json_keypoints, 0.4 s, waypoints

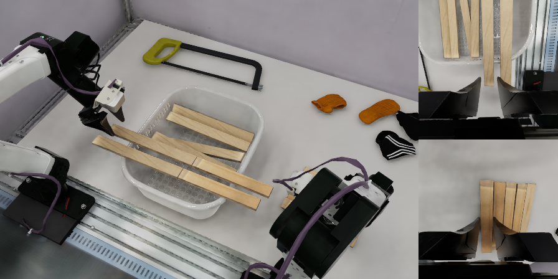R 227 -309 26, 26 55 -79, 97 -13 23, 28. L 176 210 167, 12 -67 -73, -99 0 -16, 41. Camera -300 -279 904, 56 28 -78, 44 -90 0
{"right": {"points": [196.2, -374.7, 121.8, 204.0, -305.8, 20.9, 250.4, -311.8, 31.8]}, "left": {"points": [161.0, 290.4, 254.2, 145.9, 209.7, 161.6, 205.8, 209.8, 171.6]}}

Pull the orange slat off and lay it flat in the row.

{"right": {"points": [195.9, -373.9, 123.3, 197.4, -305.0, 20.0, 258.4, -312.9, 35.1]}, "left": {"points": [161.0, 290.4, 254.2, 146.0, 209.7, 161.6, 205.7, 209.8, 171.6]}}
